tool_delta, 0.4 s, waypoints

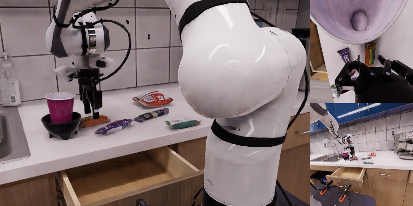R -223 344 982, 2 100 -2, -57 3 82, 71. Camera 568, 0 29 96, 100 0 0

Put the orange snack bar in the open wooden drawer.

R499505520497500502501
